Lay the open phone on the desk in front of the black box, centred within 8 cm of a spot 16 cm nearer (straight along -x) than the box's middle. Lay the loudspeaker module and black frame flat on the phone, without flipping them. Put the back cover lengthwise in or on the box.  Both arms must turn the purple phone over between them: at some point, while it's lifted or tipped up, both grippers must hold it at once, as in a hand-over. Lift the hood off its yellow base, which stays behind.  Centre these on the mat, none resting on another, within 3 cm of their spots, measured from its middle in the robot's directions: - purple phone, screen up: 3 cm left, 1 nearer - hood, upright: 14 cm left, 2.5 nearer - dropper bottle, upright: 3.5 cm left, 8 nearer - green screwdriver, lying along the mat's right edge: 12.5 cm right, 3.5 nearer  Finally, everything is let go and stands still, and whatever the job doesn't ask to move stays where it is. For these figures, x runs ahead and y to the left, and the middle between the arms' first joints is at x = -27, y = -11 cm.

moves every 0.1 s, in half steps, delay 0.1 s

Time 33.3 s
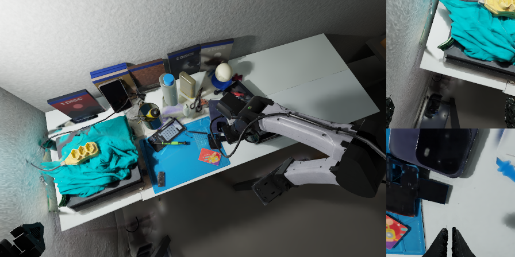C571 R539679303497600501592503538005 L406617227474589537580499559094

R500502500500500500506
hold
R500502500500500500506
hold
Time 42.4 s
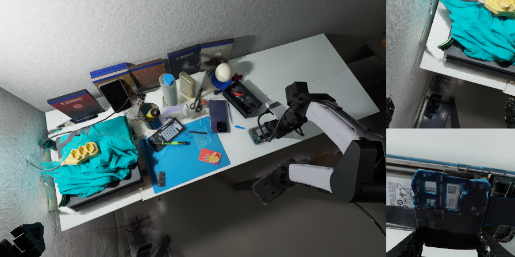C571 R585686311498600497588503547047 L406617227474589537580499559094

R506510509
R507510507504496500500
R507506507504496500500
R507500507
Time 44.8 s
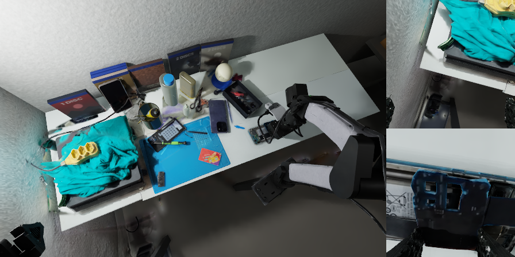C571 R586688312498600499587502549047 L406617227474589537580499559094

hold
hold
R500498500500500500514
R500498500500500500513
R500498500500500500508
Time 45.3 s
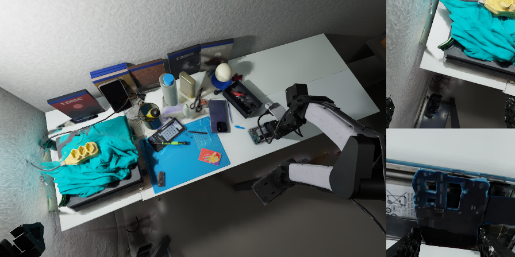C571 R585688312498600499587502549060 L406617227474589537580499559094

hold
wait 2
R500480500
R500460500
R478430491498504499500
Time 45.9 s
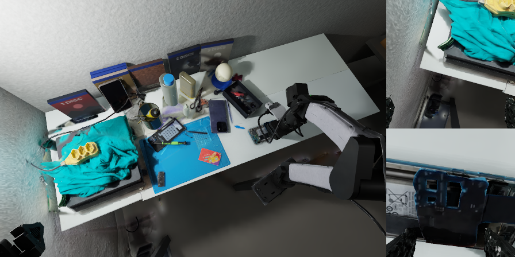C571 R585684313498600501587501549060 L406617227474589537580499559094

R454414476498510499500
R431438456494512498500
R425468443489518498500
R427496440485522498500
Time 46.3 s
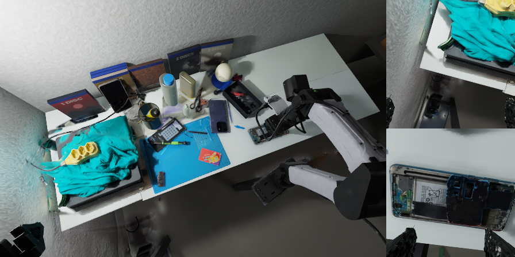C571 R575674311497600504586501550060 L406617227474589537580499559094

R454504457489522495500
R451506465493524496500
R444506465498524496500
R427508461498522496500
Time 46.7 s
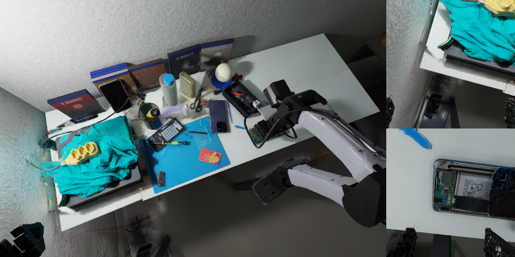C571 R563674304498600500589502546060 L406617227474589537580499559094

R452508472498522496500
R452510475498524496500
R444512476500524496500
R424512471500520496500
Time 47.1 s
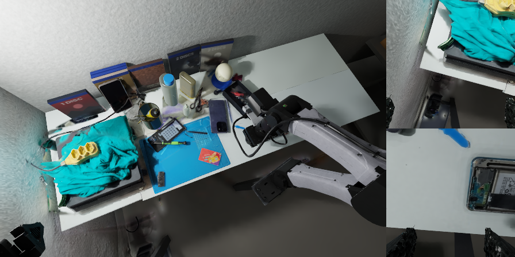C571 R554674298498600498591502542060 L406617227474589537580499559094

R441512484500520496500
R438512489501524498500
R429512488503524499500
R410512481504520500500
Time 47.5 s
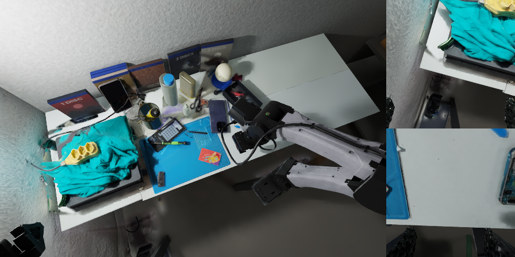C571 R544674293500600497593501537060 L406617227474589537580499559094

R428512490506518502500
R428514490505522503500
R425514488504522500500
R409516480504520500500
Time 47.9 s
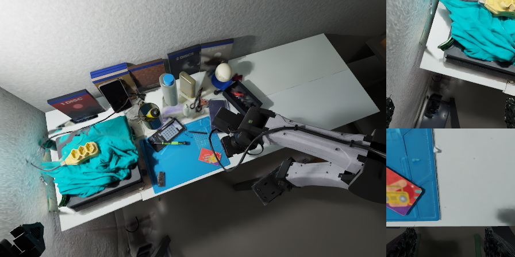C571 R536674289500600497594501533060 L406617227474589537580499559094

R425516488505516503500
R428516487505518503500
R424516482504518500500
R406518476504516500500
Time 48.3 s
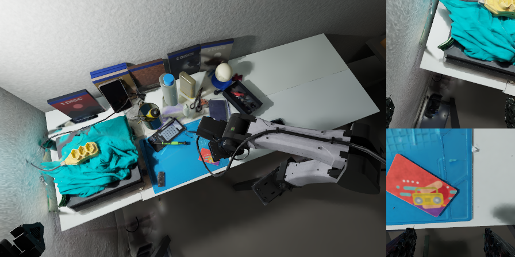C571 R524674286500600498596501528060 L406617227474589537580499559094

R428520483503514499500
R431520485504518500500
R427520480503518499500
R413522473503516499500
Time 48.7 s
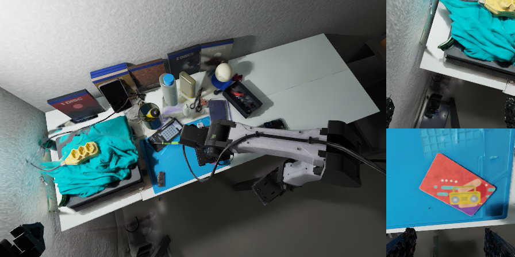C571 R513675282499600498597502524060 L406617227474589537580499559094

R436524478504514498500
R438524478502514497500
R434524477503516495500
R418526472503514495500
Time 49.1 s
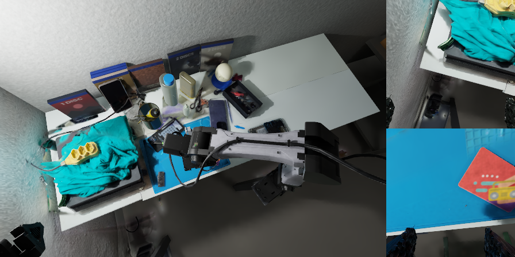C571 R498675277496600499598504519060 L406617227474589537580499559094

R447528476503512492500
R457530475502514489500
R453528473501514487500
R438530470502514489500
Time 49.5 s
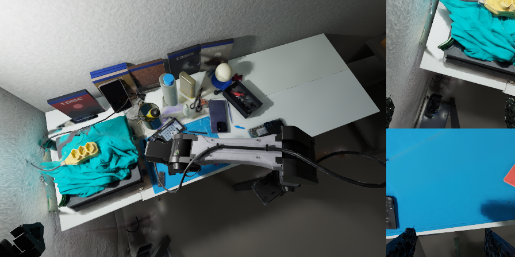C571 R486675273494600499599506514060 L406617227474589537580499559094

R440534467501514487500
R454536471502514485500
R463536476502512485500
R478536482502510485500
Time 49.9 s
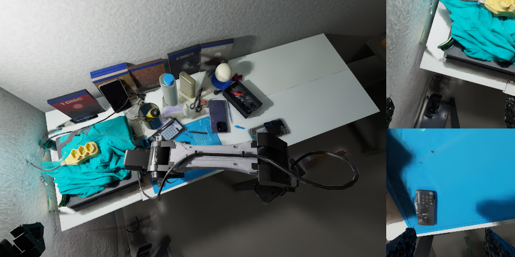C571 R475675268494600499599507510060 L406617227474589537580499559094

R488536485502510485500
R491536487502508485500
R493536489502508485500
R496538488502506485500
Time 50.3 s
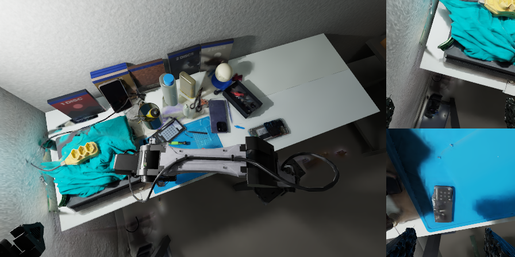C571 R471675267494600499600506507060 L406617227474589537580499559094

R498540489502504485500
R499540490504504486500
R498540489504504486500
R499540490504504486500
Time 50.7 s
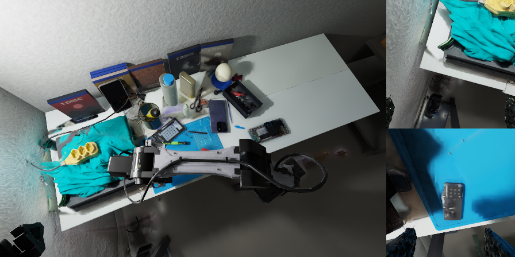C571 R468675265494600498600506506060 L406617227474589537580499559094

R503540492504504486500
R509542496504504486500
R513542499504502486500
R512542500503502488500
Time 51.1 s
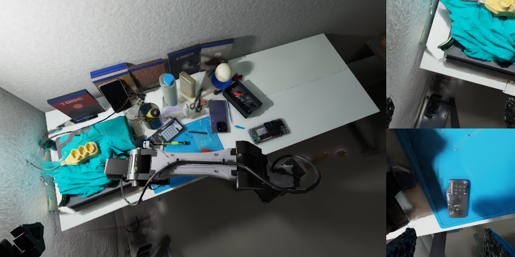C571 R468675264495600498600505505060 L406617227474589537580499559094

R510542499503502488500
R510540499503502488500
R510538499503502488500
R509522501503500492500
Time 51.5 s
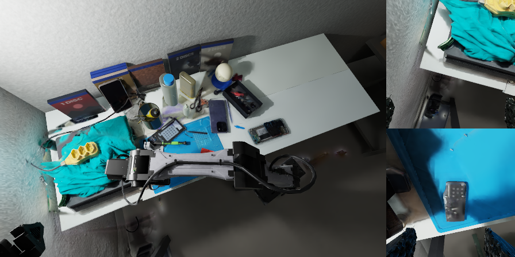C571 R468679264499600498600501505060 L406617227474589537580499559094

R505506503
R502496504
R501496506
R501496506
R502496504
R501496503
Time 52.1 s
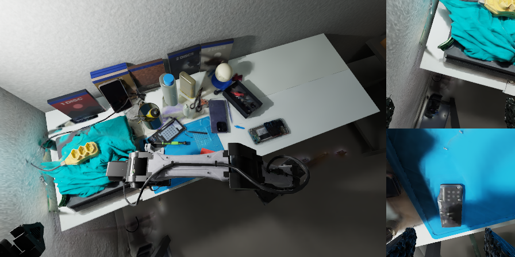C571 R469680264501600499600499505060 L406617227474589537580499559094

R501496503
R501496503
hold
hold
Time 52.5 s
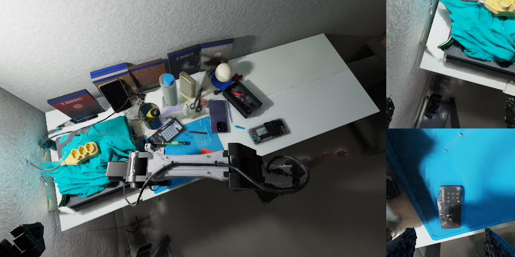C571 R469680264501600499600499505060 L406617227474589537580499559094

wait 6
R498516496502498501482
R498530492502498501482
R498536492502498501491
R491538492
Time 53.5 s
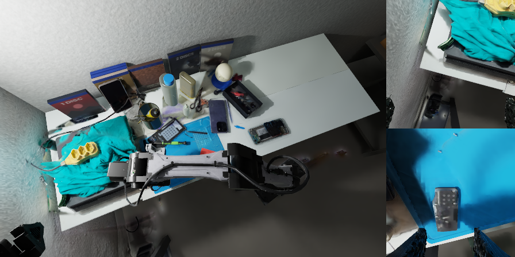C571 R471683264504600500600496505042 L406617227474589537580499559094

R483534494500498507500
R481534497499498509500
R481532497499498509500
R483532497500500507500
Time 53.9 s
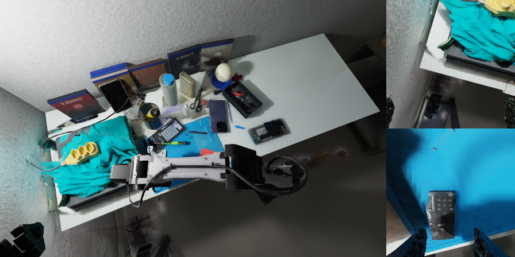C571 R471686264503600500600497506042 L406617227474589537580499559094

R482530495500500507500
R483526497498500506500
R485530498
R486534496
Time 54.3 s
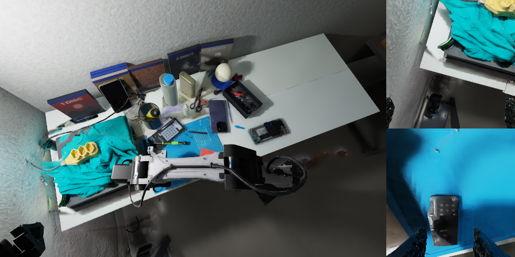C571 R470687264502600500600498506042 L406617227474589537580499559094

R489534495
R489530495
R489528495
R490526496
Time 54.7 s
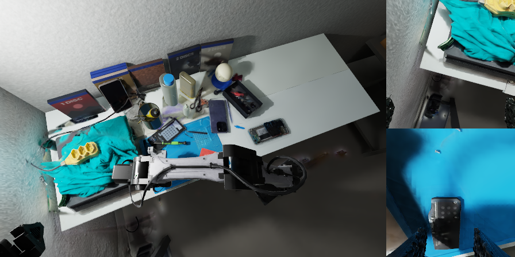C571 R470688264501600500600499506042 L406617227474589537580499559094

R490526496
R490526496
R493524496
R495522497
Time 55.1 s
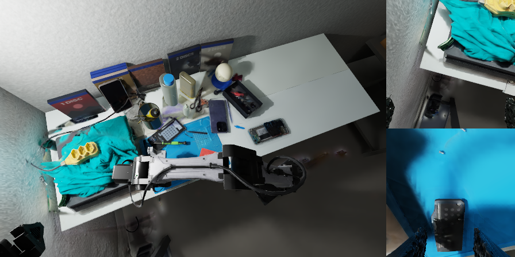C571 R469690264500600500600500506042 L406617227474589537580499559094

R500518496
R500512496
R500506496
R500504496
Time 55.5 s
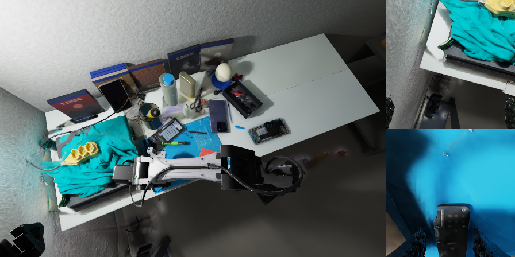C571 R469691264500600500600500506042 L406617227474589537580499559094

R500504496500498500478
R500502496500498500478
R504502498499500497488
R506502499499500497495
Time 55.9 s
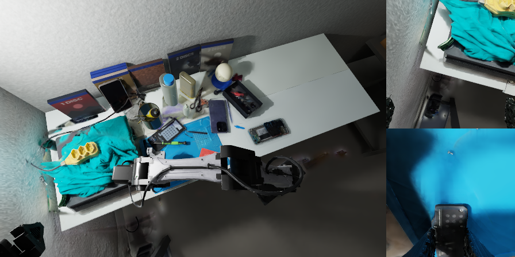C571 R468691263499600500600501506026 L406617227474589537580499559094

R506502499499500497495
R506502499499500497495
R506502499499500497505
R506502499
R506502499
R506502499
R506502499
R506502499
R512488500499500497507
R517474499
R537448505499498497500
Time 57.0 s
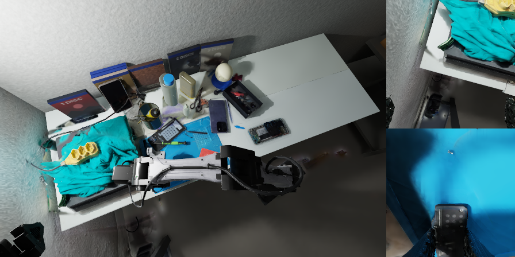C571 R468691263499600500600501506026 L406617227474589537580499559094

R556422509499496497500
R579412521499494497500
R582406531499492502500
R569406534499490509500
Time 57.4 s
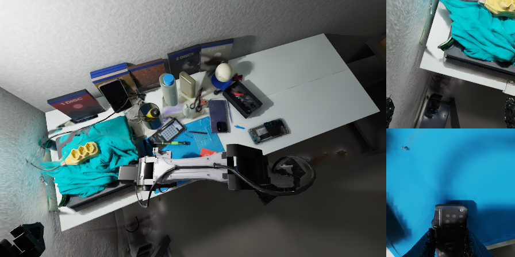C571 R479688264506600500600494508026 L406617227474589537580499559094

R565420543500490512500
R565436546500490512500
R569448548499490513500
R535450539500490519500
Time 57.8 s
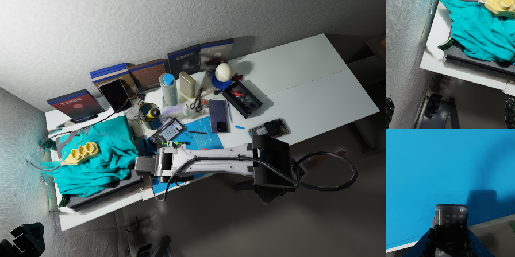C571 R495683270510599499599490511026 L406617227474589537580499559094

R528452539501490522500
R529454540502488523500
R551458546502488520500
R531456541502490520500
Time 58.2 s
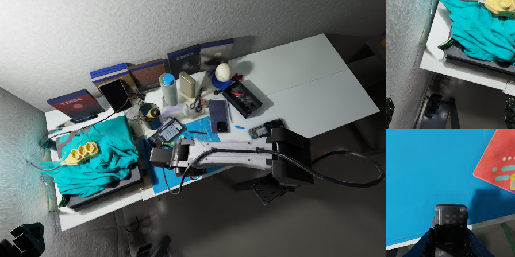C571 R505681275510600498599491514026 L406617227474589537580499559094

R530456543502490523500
R534460543503488521500
R556464550503488518500
R534462540504490519500
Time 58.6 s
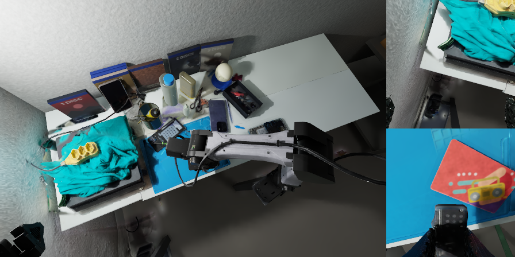C571 R514680280509600498598491516026 L406617227474589537580499559094

R534464540504488519500
R539466543504486519500
R558468551505488518500
R537468542505490518500
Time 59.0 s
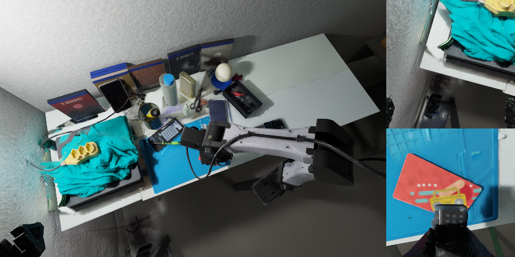C571 R524679285508600497598493518026 L406617227474589537580499559094

R536468540505486518500
R543472544506484516500
R563474550506486516500
R543472541506488516500
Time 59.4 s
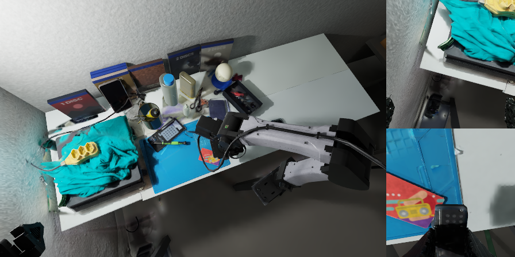C571 R533679290506600496598495521026 L406617227474589537580499559094

R544472539508484514500
R552474542507484511500
R570476547507484511500
R552474538508486510500
